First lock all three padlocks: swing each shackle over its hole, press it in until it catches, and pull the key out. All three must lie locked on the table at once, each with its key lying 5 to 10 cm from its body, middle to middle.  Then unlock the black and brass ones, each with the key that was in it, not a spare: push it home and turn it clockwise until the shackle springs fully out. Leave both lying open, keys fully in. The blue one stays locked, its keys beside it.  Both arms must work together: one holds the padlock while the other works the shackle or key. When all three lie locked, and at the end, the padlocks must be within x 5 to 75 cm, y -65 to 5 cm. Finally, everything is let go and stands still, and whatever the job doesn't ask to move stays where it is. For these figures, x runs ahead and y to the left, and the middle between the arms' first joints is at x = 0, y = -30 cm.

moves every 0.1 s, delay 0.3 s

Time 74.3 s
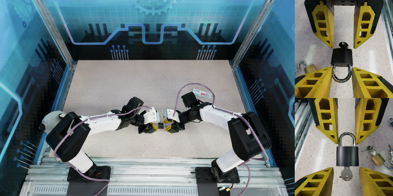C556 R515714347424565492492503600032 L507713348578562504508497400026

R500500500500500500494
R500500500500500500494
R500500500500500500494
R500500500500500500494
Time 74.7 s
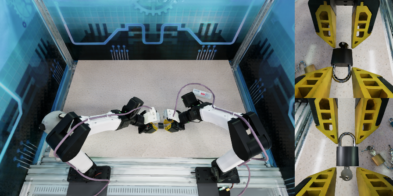C556 R515714347424565492492503600024 L507713348578562504508497400026

R500500500500500500494
R500500500500500500494
R500500500500500500495
R500500500500500500495
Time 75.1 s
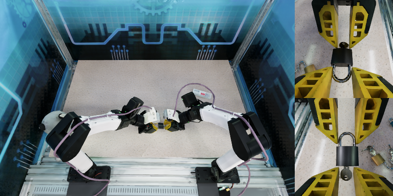C556 R515714347425565492493503600017 L507713348578562504508497400026

R507505500499501498507
R515509500498502496500
R514509501499502496500
R518511501499502496500
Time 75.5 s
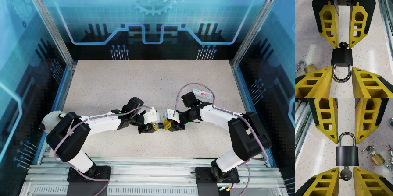C556 R515714347425565492493503600016 L507713348578562504508497400026

R518512499499501496500
R518513499499501496500
R517512499499500497500
R514511496
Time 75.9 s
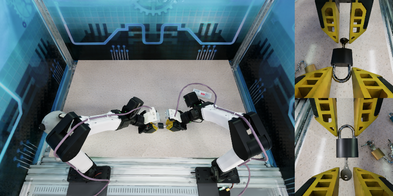C556 R518715347426567493494505600016 L507713348578562505508497400026

R514510494498498499500
R510510492497498499500
R510507492497497502500
R510505492497496505500
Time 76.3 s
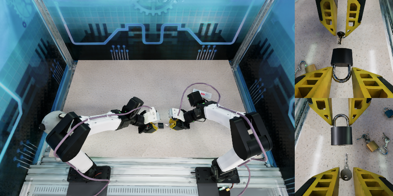C556 R522716350427568496496502600016 L507713348578562505508497400026

R508504492497497505500
R503504490496497505500
R499505489495497504500
R499506489494497503500
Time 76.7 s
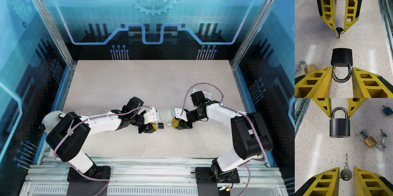C556 R526716351427568497495499600016 L507713348578562504508497400026

R499506489494498503500
R499506489494498502500
R500505491495499502500
R500504493496499501500
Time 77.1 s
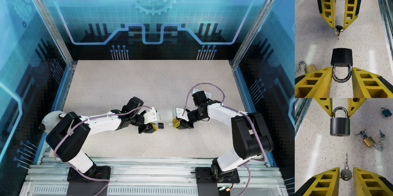C556 R527716350426567497494498600016 L507713348578562504508497400026

R501504494497500501500
R501503495
R501502497
hold
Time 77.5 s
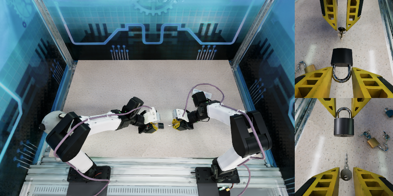C556 R526717349424565494492501600016 L507713348578562504508497400026

hold
R491507500501500498500 L491508499500500497490
R482514499501500497500 L481516498501500495490
R473520500502501495500 L472525496501500493490
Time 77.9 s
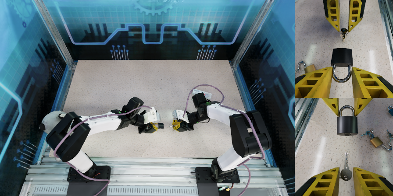C556 R526717348424565492492503600016 L507713348578562504508497400026

R469523504504501494500 L467528496501500492490
R470525510506504493500 L470523498503501490490
R472527513506505492500 L474520499504502489490
R471524515507506495500 L474522497503502492490
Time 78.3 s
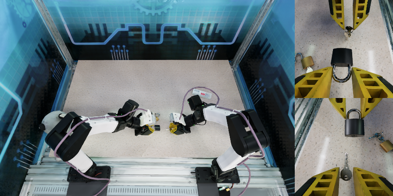C556 R521721344425565487489507599016 L501719347580560504508495400026

R469521517508506497500 L473523495503502494490
R477514517508506499500 L482515494503503496490
R477510517508505499500 L481513493502503497490
R476505516508505500500 L480511492501503498490
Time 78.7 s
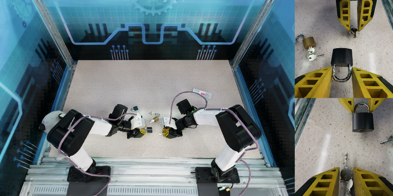C556 R513729342429569486489509599016 L491726347584554506510495401026

R474503515508504500500 L476513491
R479503515507504499500 L482513489
R482502516506505499500 L485513486497502500490
R483502517506505498500 L485513484495502500490
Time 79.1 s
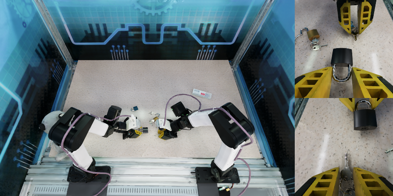C556 R507732342429569487490508599016 L486728349586551507509499400026

R483502516507504498500 L483514484494501501490
R483503515507504498500 L484513484494501501490
R484503515506504498500 L486514482493502501490
R485503515506504498500 L486515480491502501490
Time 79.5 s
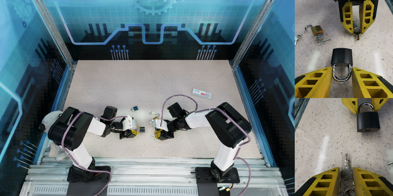C556 R503732342428569487490508599016 L482729350587549509508503400026

R485503514506504498500 L485515480491501501490
R487503514506504497500 L487514480490501501490
R489503514505504497500 L490513480490501501490
R491503514505505497500 L493512479490501501490
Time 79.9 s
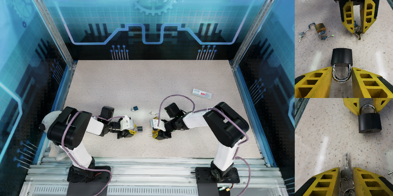C556 R500732342428568488489507599016 L479729350587549509508505400026

R493503513505505498500 L495512480490501501490
R494503513505504498500 L495511481490500501490
R494503513506504498500 L495511481490500501490
R494503513506504498500 L495510484491500501490
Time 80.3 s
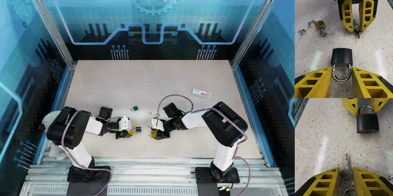C556 R499732342428569488490507599016 L477730350587549509507505400026

R495503512506503497500 L497507490494500501490
R497503511504503497500 L499503495
R499503509504503498500 L500501498
R500503507503503498500
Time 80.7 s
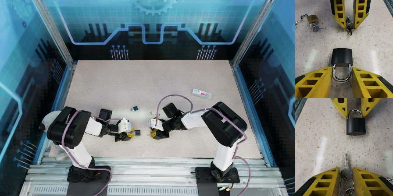C556 R497732343428569489491506599016 L476732346586550505507498400026

R501502505502502498500
R502502503
R502502502
R502502502
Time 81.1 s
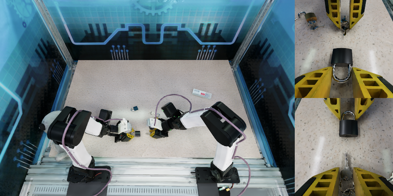C556 R497733345429569492492503600016 L476733345586550504507497400026

R502502502501501499514 L500500500500500500514
R502502502501501499511 L500500500500500500513
R502502501500501499507 L500500500500500500512
R502502500
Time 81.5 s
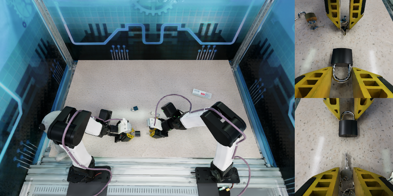C556 R496733345429570492492503600018 L476733345586550504507497400026

R502502500
R502502500
R503484500502500499500 L500488501
R504466501504499499500 L501476501
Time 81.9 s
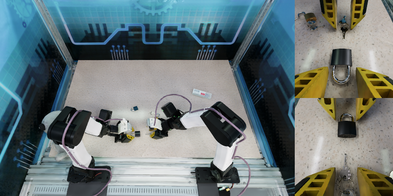C556 R496733345429570493493502600028 L476733345587550504507497400038

R507462502511498500500 L507471507501497501500
R506459503518494504500 L513471515502495502500
R505462504523491507500 L517481521500491504508
R509471500525490506500 L518487525499488506508
R512476501526489506500 L517489529500484506505
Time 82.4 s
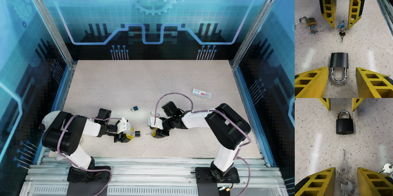C556 R499729347432573498495498600028 L476728344587550504507496400038

R510473507529489508500 L518487534503483506500
R508469512532489510500 L519484539506482505500
R507468514533488511500 L521481542508481504500
R507467513534488511500 L521480543509481504500
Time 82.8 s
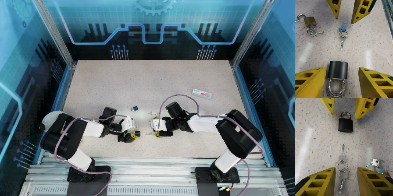C556 R503726346433574506489483598028 L480728344583555505513489401046

R506466514534488511500 L522480543509481504500
R506466513535488511500 L522480543509480503500
R505465513535487511500 L521481542508480503500
R506464512536487511500 L520484540507480503500
